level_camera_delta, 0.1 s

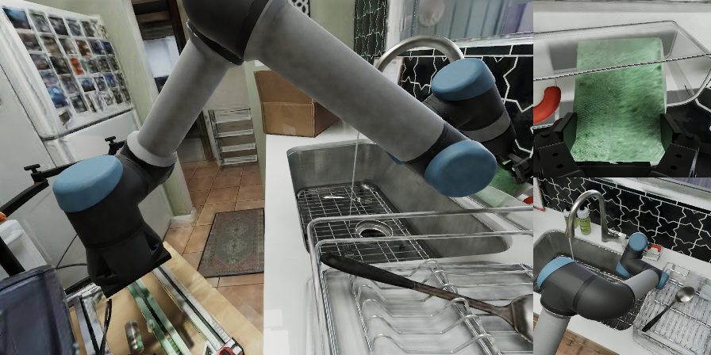R 496 282 496, 64 74 21, -10 -19 98, 66. Camera 378, -5 43 90, 99 12 0

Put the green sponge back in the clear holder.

R499500500500500501519
